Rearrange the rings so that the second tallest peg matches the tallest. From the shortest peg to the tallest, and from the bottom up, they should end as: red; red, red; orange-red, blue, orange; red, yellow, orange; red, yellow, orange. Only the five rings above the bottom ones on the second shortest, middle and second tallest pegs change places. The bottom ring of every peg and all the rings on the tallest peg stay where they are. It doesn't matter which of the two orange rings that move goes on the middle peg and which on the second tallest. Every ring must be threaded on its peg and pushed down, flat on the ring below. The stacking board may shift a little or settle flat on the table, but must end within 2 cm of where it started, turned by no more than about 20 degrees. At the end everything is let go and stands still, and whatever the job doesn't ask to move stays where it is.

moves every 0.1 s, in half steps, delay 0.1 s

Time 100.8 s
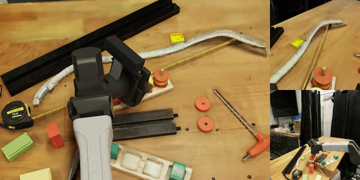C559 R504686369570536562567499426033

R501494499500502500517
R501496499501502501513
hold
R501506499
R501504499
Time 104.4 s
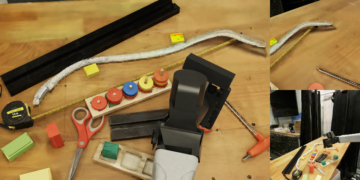C559 R535680352545549575585503447048

R503544491487496499500
R503538494489496500500
R503536494490496499500
R503536494490496499500
R503532494490496499500
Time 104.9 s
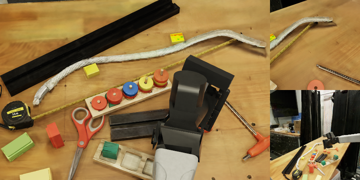C559 R535682352545550574585502447048

R503532494490496499500
R503530494492496500500
R503524494494498500500
R501512496
hold
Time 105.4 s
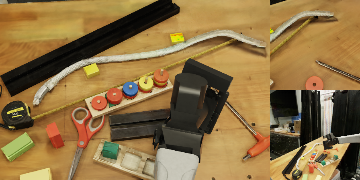C559 R536686351543553573586500449048

hold
R499496501
R499496501
R499496501
R499496501
hold
R499496501
R500494503
R500494503
R510488524506500500500
R519482541508502497500
R525476552511502497500
R521490539507502498500
R515500522
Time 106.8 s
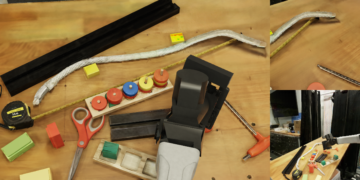C559 R537688355544552573586500449048

R512508514500502500500
R510510513
R510508513500502500500
R509504511
R509500511501502499500
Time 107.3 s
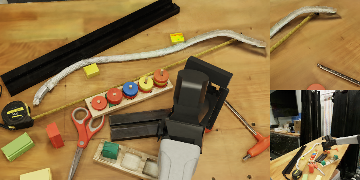C559 R537692356543555572586499449048

R509500511
R509502511500500500500
R507498513
R509494511
R509494508
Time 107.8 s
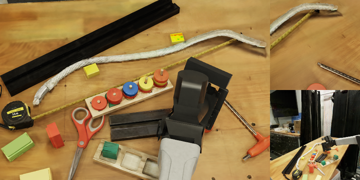C559 R538694357543555571586499449048

R507494507
R507494507
R507494507
R506494506
R504496501
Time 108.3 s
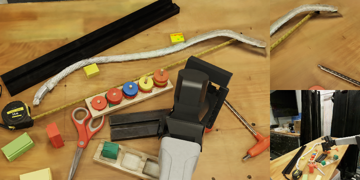C559 R538694357544555571586499448048

R503496500
hold
hold
hold
hold
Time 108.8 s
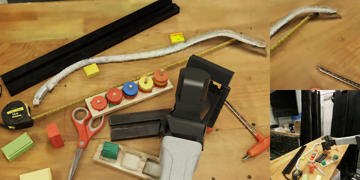C559 R539693358544555571586499448048

R500500500500500500475
R500500500500500500475
R500500500500500500487
R501500501500500500492
R501500501500500500492
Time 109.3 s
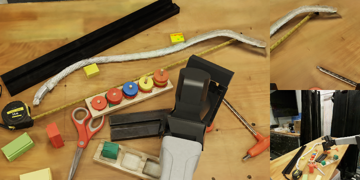C559 R539693358544555571586499448033

R500500500500500500492
hold
R500460497508500497490
R500418494515500495490
R497396492521500495490
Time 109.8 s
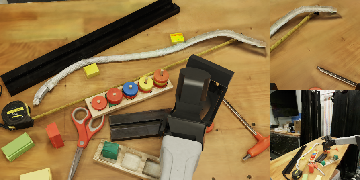C559 R539693358544555571586499448033

R494372492525500494490
R470352494528502494490
R446342498531502494490
R414346500531502497490
R422376500525502497490
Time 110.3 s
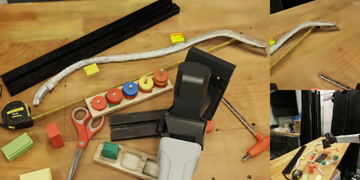C559 R536681358544549575586501449033

R409382496525506499490
R422390489524510501490
R426390482524512501490
R429386479526512502490
R430390477526512502490
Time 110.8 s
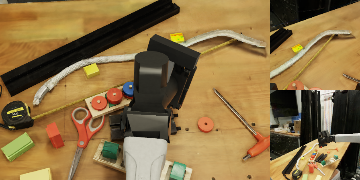C559 R518672360542543580588503452033

R433398477524512504490
R452436484516512504490
R471468489509512503490
R489480492506512503490
R500496492501512501490
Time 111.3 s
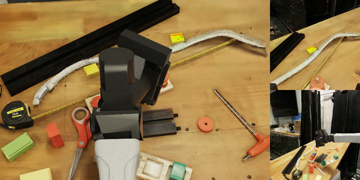C559 R506666360542540581587506452033

R498506496501510501490
R497516497499508501490
R497524500499508501490
R497528500496508502490
R496528499496508502490
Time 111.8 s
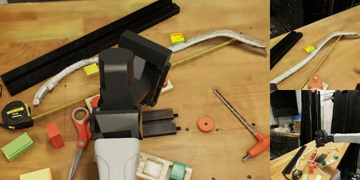C559 R507668360544541580587505450033

R496524499497506500490
R496520499499506501490
R494516497499506501490
R496516499499506501490
R494514497500506500490
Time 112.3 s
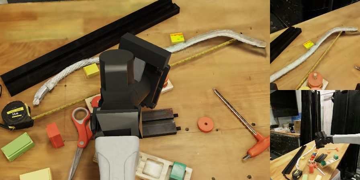C559 R507672361544543579586503450033

R496510496501506501490
R496504496501506501490
R496504496501506501490
R496504496501506501490
R496504496
